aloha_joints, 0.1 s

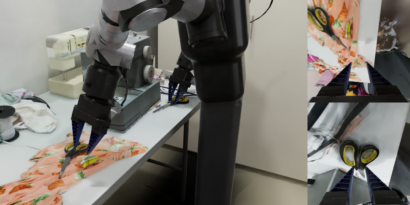R joints 20 -81 27 -130 131 -29 -102, 176 -250 15, 22 33 -92, -81 59 1, 37. L joints -81 100 -104 -136 53 61 128, 281 393 121, 21 22 -95, -93 34 -13, 49. Camera -129 1082 586, 26 -88 -39, -96 -28 0
[-1.419, 1.752, -1.807, -2.372, 0.923, 1.071, 2.233, 0.48, 0.354, -1.412, 0.477, -2.275, 2.288, -0.500, -1.776, 0.35]

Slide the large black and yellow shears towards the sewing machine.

[-1.419, 1.752, -1.807, -2.372, 0.923, 1.071, 2.233, 0.49, 0.371, -1.431, 0.447, -2.315, 2.299, -0.518, -1.740, 0.00]
